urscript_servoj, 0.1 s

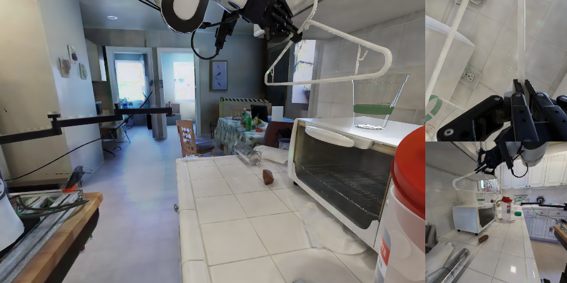R joints 34 0 -20 -133 20 198 51, 688 122 415, 89 13 -44, 35 44 83, 8. Camera 380 -400 292, 17 95 -26, 98 -18 -1
servoj([0.6008, -0.0017, -0.3483, -2.3201, 0.3420, 3.4588, 0.8888])
rq_move(233)

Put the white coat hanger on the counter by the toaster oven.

servoj([0.5440, -0.0611, -0.2587, -2.2829, 0.5366, 3.3811, 0.6888])
rq_move(254)
